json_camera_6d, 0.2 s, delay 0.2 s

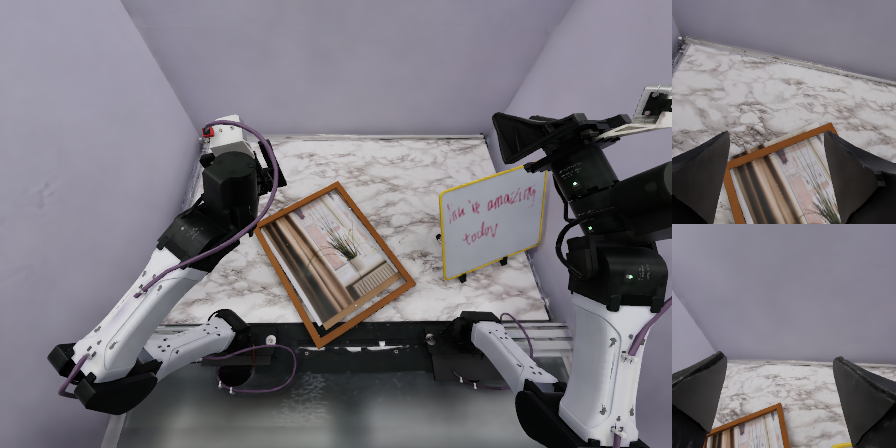R 288 -162 447, -27 -93 23, 89 -15 44, 87. L -170 -126 611, -12 -76 64, 97 -21 -7, 77. Camera 853, 0 -49 -87
{"right": {"position": [0.288, -0.162, 0.447], "rotation": [0.375, -0.327, -0.867, 0.886, -0.149, 0.439], "gripper": 0.087}, "left": {"position": [-0.170, -0.126, 0.611], "rotation": [-0.190, -0.617, -0.763, 0.975, -0.210, -0.072], "gripper": 0.077}}

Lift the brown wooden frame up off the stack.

{"right": {"position": [0.288, -0.162, 0.446], "rotation": [0.375, -0.327, -0.867, 0.886, -0.149, 0.439], "gripper": 0.087}, "left": {"position": [-0.136, -0.109, 0.646], "rotation": [-0.255, -0.679, -0.689, 0.946, -0.321, -0.034], "gripper": 0.069}}
